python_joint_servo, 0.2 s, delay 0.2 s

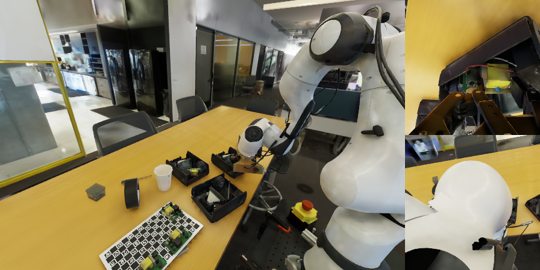R joints -48 20 17 -137 -120 159 136, 458 -270 68, 32 -47 -82, 82 57 -1, 35. Camera 117 462 603, 59 -68 -42, -74 -67 4
arm.servo_j([-0.845, 0.357, 0.296, -2.384, -2.094, 2.774, 2.382])
arm.gripper.move(0.035)

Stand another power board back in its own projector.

arm.servo_j([-0.852, 0.362, 0.302, -2.377, -2.101, 2.773, 2.389])
arm.gripper.move(0.005)
